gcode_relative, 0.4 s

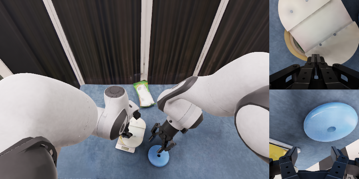R 320 -59 68, -35 53 -77, -87 -49 6, 59. L 363 101 109, -1 -2 -100, -75 -66 2, 1. Camera 31 38 828, 66 0 -75, -1 -100 -2

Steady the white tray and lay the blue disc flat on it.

T1 G91 G1 X-0.1 Y-0.7 Z-0.1
T2 G91 G1 X0.0 Y0.0 Z0.0 A-0.2 B0.0 C0.0 S0.2
